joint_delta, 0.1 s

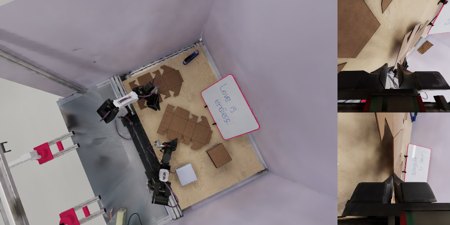R joints 54 92 13 57 4 -73, 249 -46 62, 60 70 -38, 44 11 89, 2. L joints 13 73 33 -29 40 -49, 235 222 82, 39 -58 -72, 66 -36 66, 31. Camera 236 43 1490, 4 8 -100, 89 -45 0

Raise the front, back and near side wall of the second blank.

R500500500499500500498 L494573514566581546501
